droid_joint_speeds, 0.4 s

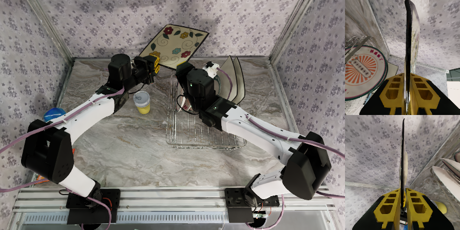R joints 44 85 65 9 29 76, 391 -40 319, 95 25 -16, -7 -35 -94, 7. L joints -26 92 66 17 15 -101, 448 54 290, 77 -62 -16, 27 8 96, 5. Camera -111 -4 852, 50 0 -87, -1 -100 -1

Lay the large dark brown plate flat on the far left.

[0.00, 0.00, 0.01, -0.01, 0.00, 0.00, 1.00, 0.00, 0.00, 0.00, 0.00, 0.00, 0.00, 1.00]
